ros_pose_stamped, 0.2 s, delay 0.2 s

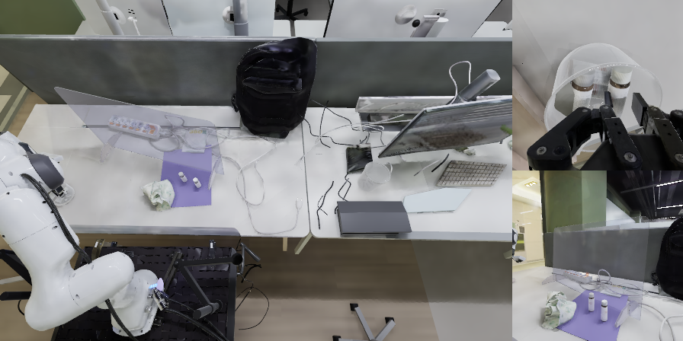R 399 476 53, -32 -12 -94, -28 -93 22, 30. Camera 5 -464 1106, 44 1 -90, 1 -100 -1
pose: {position: {x: 0.3993, y: 0.4764, z: 0.0533}, orientation: {x: 0.972, y: -0.158, z: -0.149, w: 0.087}}
gripper: {position: 0.0301}

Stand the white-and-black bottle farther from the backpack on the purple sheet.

pose: {position: {x: 0.4036, y: 0.4794, z: 0.0423}, orientation: {x: 0.974, y: -0.157, z: -0.141, w: 0.082}}
gripper: {position: 0.0270}
